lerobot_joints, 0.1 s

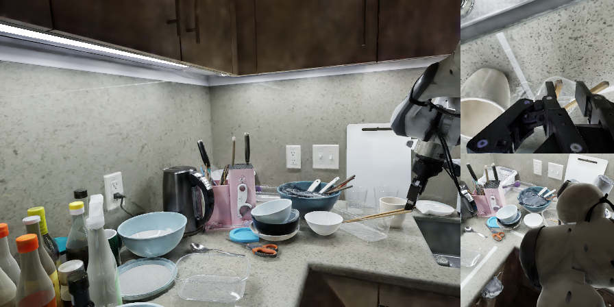R joints -26 39 -26 -91 38 127 -78, 524 -501 122, 25 7 -97, -18 98 2, 29. Camera 171 472 448, 79 -60 -15, -61 -79 -5
{"j1.pos": -26.0, "j2.pos": 38.5, "j3.pos": -26.3, "j4.pos": -90.5, "j5.pos": 38.1, "j6.pos": 127.3, "j7.pos": -78.5, "grip.pos": 32}

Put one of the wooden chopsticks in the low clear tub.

{"j1.pos": -26.2, "j2.pos": 39.7, "j3.pos": -25.7, "j4.pos": -90.2, "j5.pos": 38.7, "j6.pos": 129.1, "j7.pos": -79.4, "grip.pos": 32}
